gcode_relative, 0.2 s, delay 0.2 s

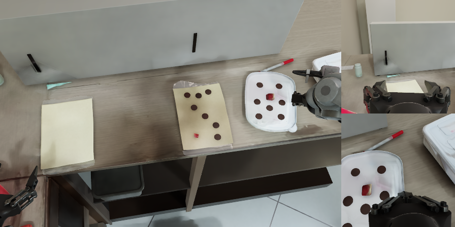R 570 -456 45, 44 -14 -89, -30 -95 1, 3. L 419 345 204, 94 -22 -27, -23 -97 1, 89. Camera 118 27 916, 48 -8 -88, -16 -99 0

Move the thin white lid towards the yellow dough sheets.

T1 G91 G1 X2.0 Y29.5 Z-0.1 A0.1 B0.0 C1.3 S0.0
